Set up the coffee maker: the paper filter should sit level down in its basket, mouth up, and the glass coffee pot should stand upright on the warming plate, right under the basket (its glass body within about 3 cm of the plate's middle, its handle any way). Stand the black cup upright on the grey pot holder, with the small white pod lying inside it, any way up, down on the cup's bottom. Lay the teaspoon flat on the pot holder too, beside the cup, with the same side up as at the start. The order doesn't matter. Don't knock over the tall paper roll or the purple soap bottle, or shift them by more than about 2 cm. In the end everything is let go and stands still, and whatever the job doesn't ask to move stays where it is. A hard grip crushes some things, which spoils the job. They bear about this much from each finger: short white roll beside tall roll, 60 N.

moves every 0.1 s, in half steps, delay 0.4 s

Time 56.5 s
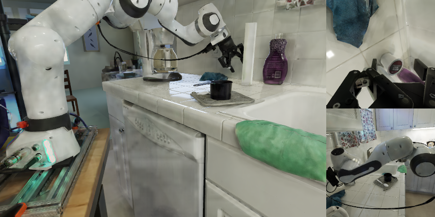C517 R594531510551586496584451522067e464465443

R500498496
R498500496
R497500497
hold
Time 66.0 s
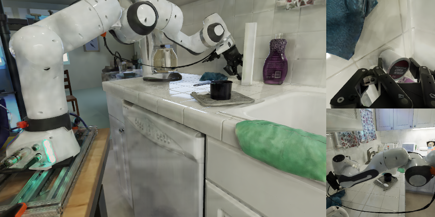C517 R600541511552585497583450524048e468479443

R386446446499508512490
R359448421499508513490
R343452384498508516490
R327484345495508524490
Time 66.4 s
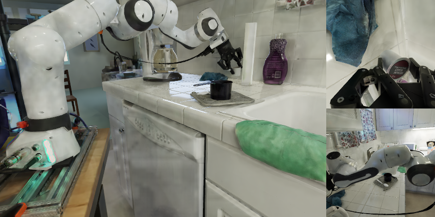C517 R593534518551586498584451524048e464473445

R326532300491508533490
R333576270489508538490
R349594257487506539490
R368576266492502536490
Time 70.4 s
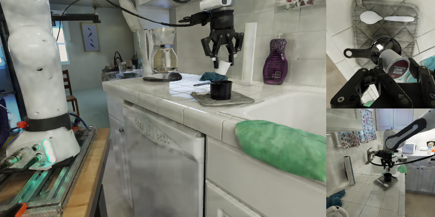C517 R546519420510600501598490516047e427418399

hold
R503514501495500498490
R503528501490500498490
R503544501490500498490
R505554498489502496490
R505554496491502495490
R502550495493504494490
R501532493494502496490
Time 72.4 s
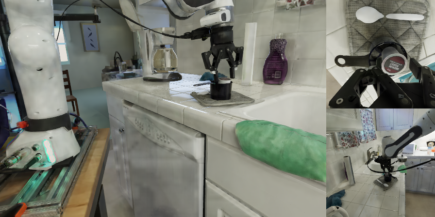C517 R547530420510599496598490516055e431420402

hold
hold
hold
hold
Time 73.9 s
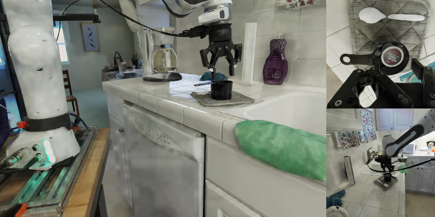C517 R546527420510599495598491517059e429419401

R499474503
R503494503
R503500503
R505500502
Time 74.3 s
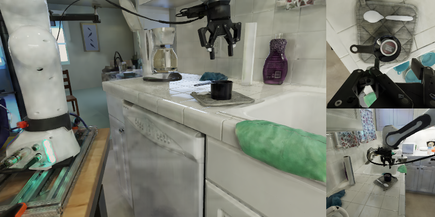C517 R544509421511599496598490517059e423417397

R507500501
R507500501
R506500499
R504500500
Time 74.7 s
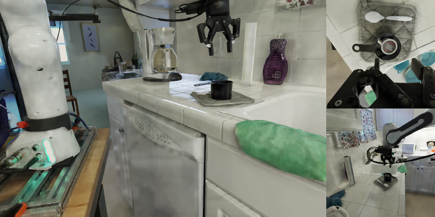C517 R543508421510599496598490517059e422417397

hold
hold
hold
hold
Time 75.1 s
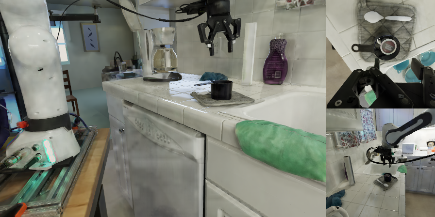C517 R544508421510599496598490517059e423417397

hold
hold
hold
hold
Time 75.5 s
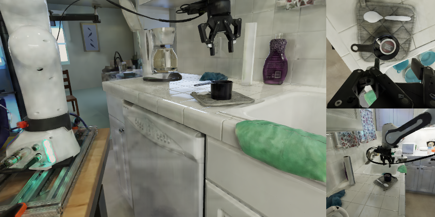C517 R544508421510599495598491517059e423417398

hold
hold
hold
hold
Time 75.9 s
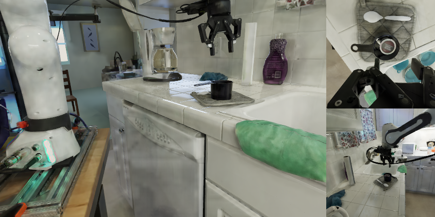C517 R544508421510599495598491517059e423417398

hold
hold
hold
hold
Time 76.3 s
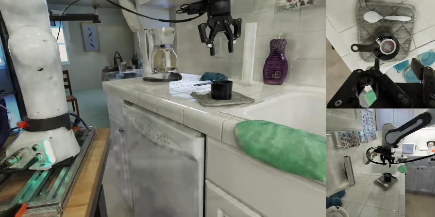C517 R544508421510599495598491517059e423417398

done
